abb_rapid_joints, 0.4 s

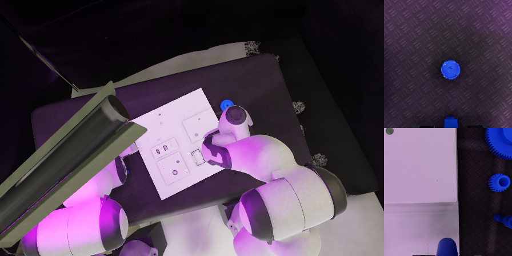R joints 21 3 -24 -162 4 164 33, 364 -271 90, -1 0 -100, 10 -99 -1, 15. L joints -16 21 6 -149 -14 170 41, 418 204 27, 0 0 -100, 14 -99 0, 23. Camera 194 -61 1257, 20 -7 -98, -32 -95 0
T_ROB_R: MoveAbsJ [21.3,2.9,-23.7,-161.9,4.3,163.5,32.6], vmax, fine, tool0;
T_ROB_R: g_MoveTo 15.1;
T_ROB_L: MoveAbsJ [-15.9,21.2,6.3,-149.5,-14.2,170.4,41.5], vmax, fine, tool0;
T_ROB_L: g_MoveTo 23.0;

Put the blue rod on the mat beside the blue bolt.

T_ROB_R: MoveAbsJ [14.9,4.7,-25.9,-164.8,10.1,168.5,16.6], vmax, fine, tool0;
T_ROB_R: g_MoveTo 0.0;
T_ROB_L: g_MoveTo 23.6;
